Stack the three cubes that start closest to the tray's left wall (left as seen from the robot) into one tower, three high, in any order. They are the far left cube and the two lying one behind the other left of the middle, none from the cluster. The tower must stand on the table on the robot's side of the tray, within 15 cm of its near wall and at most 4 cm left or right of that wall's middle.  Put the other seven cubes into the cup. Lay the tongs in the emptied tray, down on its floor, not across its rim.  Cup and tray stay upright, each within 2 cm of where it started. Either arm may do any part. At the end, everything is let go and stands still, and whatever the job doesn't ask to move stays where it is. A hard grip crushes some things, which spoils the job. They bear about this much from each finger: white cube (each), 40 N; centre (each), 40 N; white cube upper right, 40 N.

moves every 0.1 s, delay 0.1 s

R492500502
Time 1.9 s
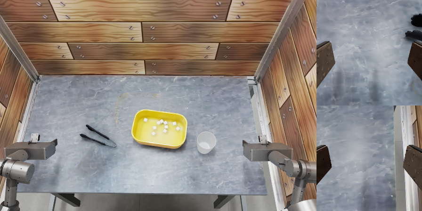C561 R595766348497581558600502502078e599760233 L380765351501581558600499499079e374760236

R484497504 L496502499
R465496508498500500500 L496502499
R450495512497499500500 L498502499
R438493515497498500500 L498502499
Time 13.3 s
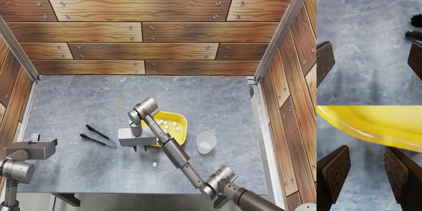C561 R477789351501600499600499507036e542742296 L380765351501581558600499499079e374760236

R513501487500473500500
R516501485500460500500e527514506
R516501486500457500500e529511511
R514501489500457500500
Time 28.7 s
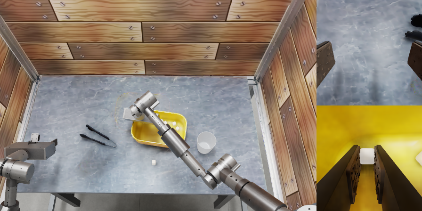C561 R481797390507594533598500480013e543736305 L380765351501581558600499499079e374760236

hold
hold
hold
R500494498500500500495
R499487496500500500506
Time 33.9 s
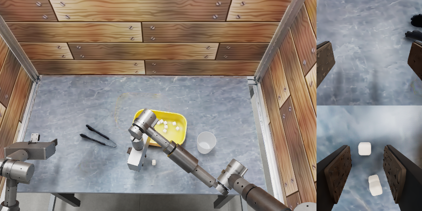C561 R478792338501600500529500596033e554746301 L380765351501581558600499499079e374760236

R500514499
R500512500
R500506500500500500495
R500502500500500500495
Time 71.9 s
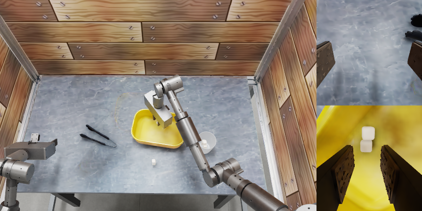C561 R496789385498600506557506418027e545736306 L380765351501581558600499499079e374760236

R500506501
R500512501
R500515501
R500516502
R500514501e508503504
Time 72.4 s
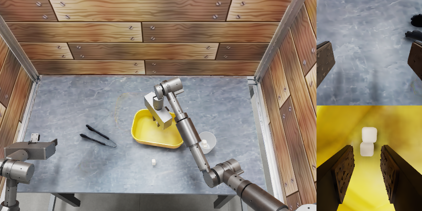C561 R496793386498600506557507418027e545736306 L380765351501581558600499499079e374760236

R500512501e509503504
R501506501500500500495
R501502500500500500495
R501501500500500500492
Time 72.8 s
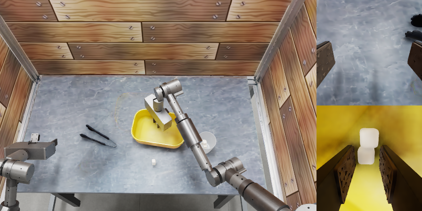C561 R496797386498600506557506418024e547737307 L380765351501581558600499499079e374760236

R500500500500500500492
R500500500500500500492
R500500500500500500493
R500500500500500500495
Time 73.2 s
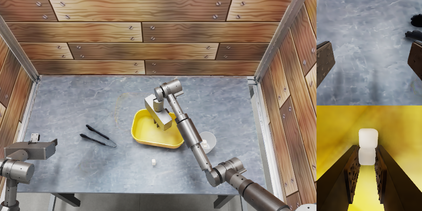C561 R496797386498600506557506418015e547737307 L380765351501581558600499499079e374760236

hold
R500493500500500500495
R500485499500500500506
R506470495500496500500
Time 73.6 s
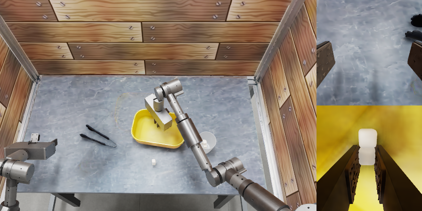C561 R496796386498600506557506418014e548737307 L380765351501581558600499499079e374760236

R512458492499492500500
R528458483499486499500
R542462476499482499500
R551471471499481499500e534521496
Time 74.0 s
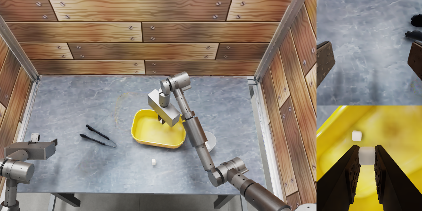C561 R504779380497600505569505428014e551739307 L380765351501581558600499499079e374760236

R554477470499481498500e538521496
R557482470499480498500
R557484470499480498506
R557492469498480498500
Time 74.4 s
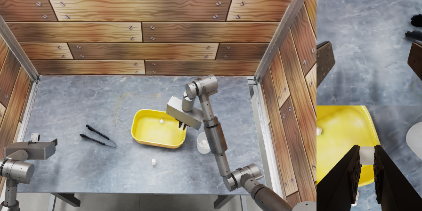C561 R526769367498600502588503452011e566748304 L380765351501581558600499499079e374760236

R556498469498479498500
R543513477499482499506
R530525484499486499500
R515534491499492499500
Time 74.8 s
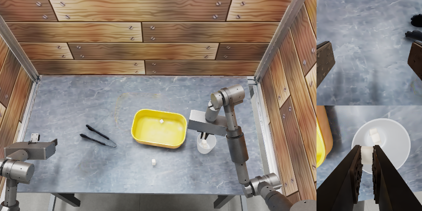C561 R546771356500600500598500479009e581754299 L380765351501581558600499499079e374760236

R505538498500498500506
R501530499
R500521499
R500511500500500499520
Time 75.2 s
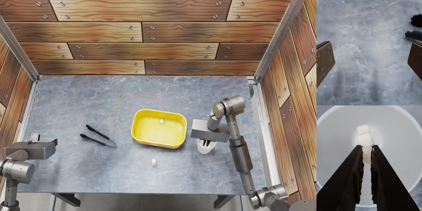C561 R548784355500600500599500483006e587758291 L380765351501581558600499499079e374760236

R500504499500500499520
R500500500500500500506
hold
hold
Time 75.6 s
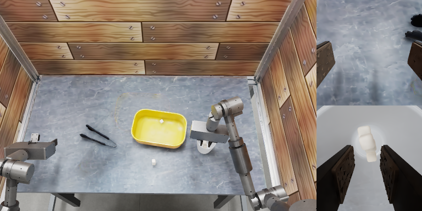C561 R548785355501600500599499483026e587759290 L380765351501581558600499499079e374760236

hold
hold
R500493500
R500485500
R499470501
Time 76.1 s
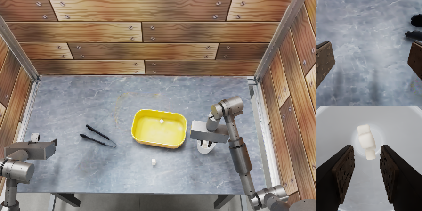C561 R548784355501600500599499483026e586758291 L380765351501581558600499499079e374760236

R499460501
R487464509502500500509
R476473516503500500509
R460489525504500499500
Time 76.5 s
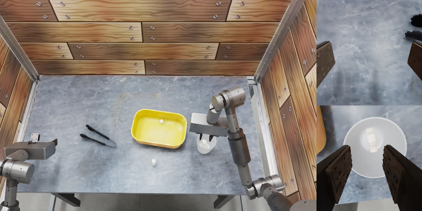C561 R545770357501600501599500483034e582754299 L380765351501581558600499499079e374760236

R448502532505501499500
R444512534504501500500
R445517534504500500500
R447521533504500499500
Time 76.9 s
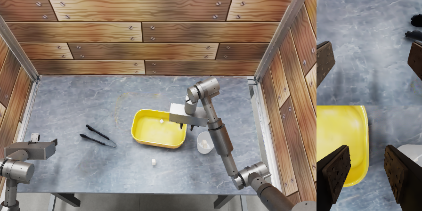C561 R525772371502600507598500482035e570747307 L380765351501581558600499499079e374760236

R447523532504500499500
R454525529503500499500
R461527526503500500500
R477523516
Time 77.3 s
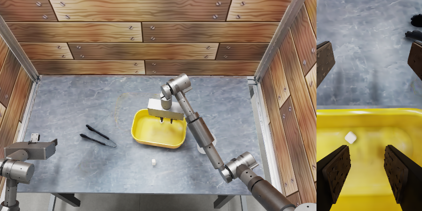C561 R505783384503599512598499481035e559741311 L380765351501581558600499499079e374760236

R490517507e490497497
R497509503e493500496
R498502500
hold
